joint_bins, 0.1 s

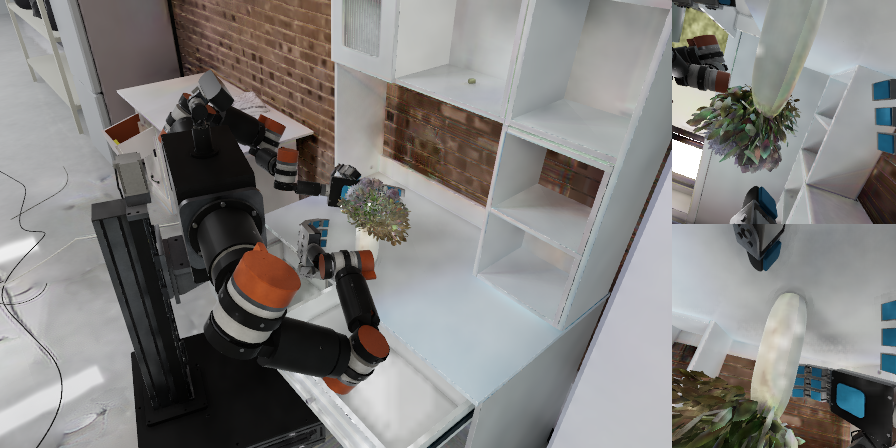R joints 147 -85 11 92 -117 28 -83, 349 -32 63, 95 -11 -31, -18 -96 -22, 138, tips -101 -35 149, -161 -197 129, -133 -216 126, -104 -234 125. L joints -143 -80 -13 101 20 -70 -5, 495 77 219, -9 -93 35, 69 -32 -65, 139, tips -103 37 147, -154 201 130, -124 216 130, -92 230 129. Camera -115 -1162 1019, 31 77 -56, 93 -37 0

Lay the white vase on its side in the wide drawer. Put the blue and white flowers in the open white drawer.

128 117 130 120 114 136 129 254 128 128 128 128 128 128 128 128 128 128 128 128 130 127 133 122 152 136 122 249 128 128 128 128 128 128 128 128 128 128 128 128
